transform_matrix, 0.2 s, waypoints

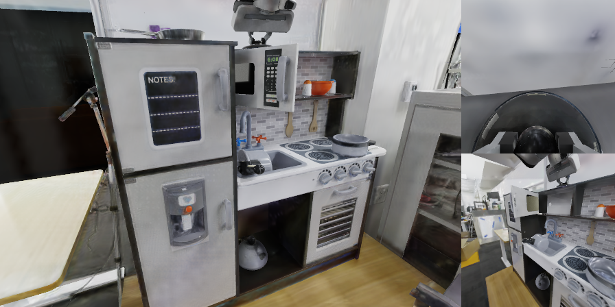R 802 -200 405, 56 -15 -82, -26 -97 0, 30. Camera 120 332 290, 81 -49 -33, -52 -85 -3
matrix: 0.788 -0.260 0.558 0.802 -0.212 -0.966 -0.150 -0.200 0.578 0.000 -0.816 0.405; gripper: 0.030

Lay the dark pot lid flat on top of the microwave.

matrix: 0.794 -0.259 0.551 0.800 -0.212 -0.966 -0.148 -0.199 0.570 0.001 -0.821 0.404; gripper: 0.026
